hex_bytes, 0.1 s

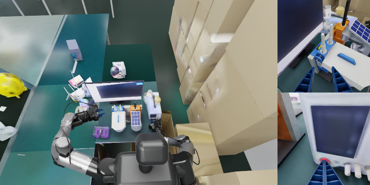R 130 1429 609, -30 34 89, 95 0 32, 0. L -305 1136 557, 70 48 54, 60 3 -80, 32. Camera 1450, 0 83 55, 100 0 0

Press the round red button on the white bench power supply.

806801806800800800FFA800800800800800800AFE
